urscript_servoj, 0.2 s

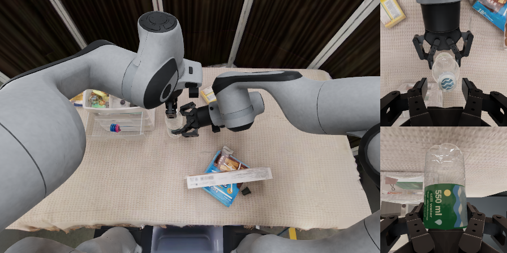R joints -38 42 55 -131 61 142 -9, 452 64 98, -11 90 -42, -99 -13 0, 58. L joints -16 -6 -7 -132 -1 126 20, 455 60 242, -1 0 -100, -100 -6 1, 52. Camera 150 -12 841, 37 2 -93, 5 -100 0
servoj([-0.6660, 0.7255, 0.9538, -2.2881, 1.0678, 2.4807, -0.1581]) # right
rq_move(82) # right
servoj([-0.2755, -0.1012, -0.1196, -2.3107, -0.0201, 2.1977, 0.3510]) # left
rq_move(99) # left

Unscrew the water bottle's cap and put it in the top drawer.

servoj([-0.6684, 0.7177, 0.9551, -2.2962, 1.0677, 2.4794, -0.1531]) # right
rq_move(200) # right
servoj([-0.2760, -0.1065, -0.1218, -2.3500, -0.0127, 2.2433, 0.3407]) # left
rq_move(100) # left
